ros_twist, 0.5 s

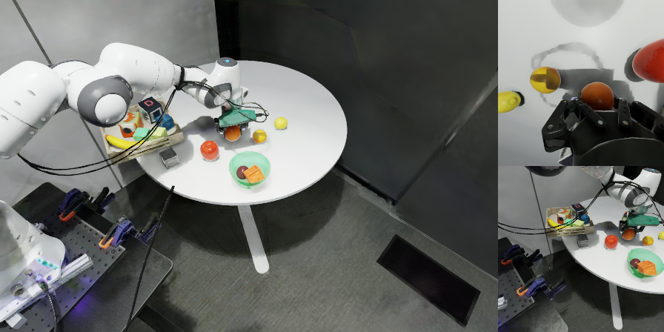R 759 -154 32, 5 2 -100, -69 72 -2, 69. Camera 23 -665 853, 57 33 -75, 50 -86 0

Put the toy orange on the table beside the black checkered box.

twist: {linear: {x: 0.001, y: 0.001, z: -0.005}, angular: {x: 0.01, y: 0.00, z: -0.01}}
gripper: {position: 0.029}
